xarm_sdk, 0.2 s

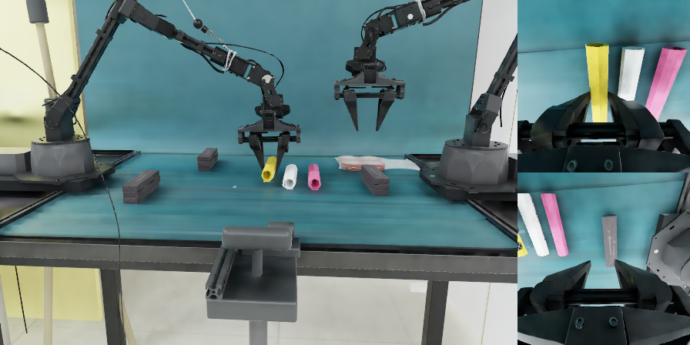R 38 -239 143, 0 -1 -100, -3 -100 1, 39. L 81 -17 35, 1 -4 -100, -4 -100 4, 27. Camera -936 -62 265, 97 7 -23, 7 -100 0
right.set_servo_cartesian([38.5, -239.5, 143.2, 179.6, -0.2, -2.0])
right.set_gripper_position(491)
left.set_servo_cartesian([80.9, -16.8, 34.6, 177.7, -0.5, -2.5])
left.set_gripper_position(333)

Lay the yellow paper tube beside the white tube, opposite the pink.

right.set_servo_cartesian([38.1, -239.5, 143.0, 179.5, -0.2, -2.0])
right.set_gripper_position(506)
left.set_servo_cartesian([78.4, -9.4, 21.1, 179.7, -0.3, -2.5])
left.set_gripper_position(311)
